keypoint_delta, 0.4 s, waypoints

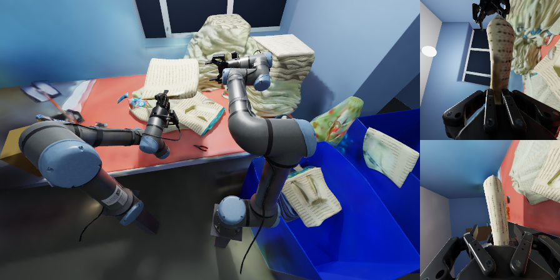R -13 461 833, -97 23 8, 23 97 -2, 87. L -218 513 716, 14 -19 97, 14 97 18, 14. Camera 980, 0 78 63, 100 0 0

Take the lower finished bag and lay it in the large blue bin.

R430526501501488500496498504 L500500500498487497502514502
